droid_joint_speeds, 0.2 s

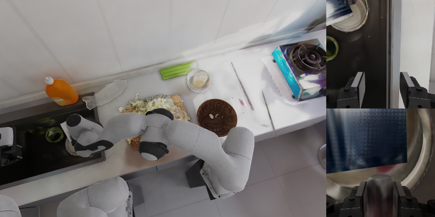R joints 54 74 10 -60 -1 141 -3, 364 411 112, -6 18 -98, 25 -95 -19, 26. L joints 8 -35 33 -143 20 111 74, 270 560 520, -1 1 -100, -100 1 1, 36. Camera -44 32 1372, 36 -11 -93, -28 -96 0

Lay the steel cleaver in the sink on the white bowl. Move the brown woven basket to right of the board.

[-0.01, -0.01, 0.00, -0.01, 0.00, 0.01, 0.00, 1.00, -0.01, 0.00, 0.00, 0.01, 0.01, -0.02, 0.02, 0.57]
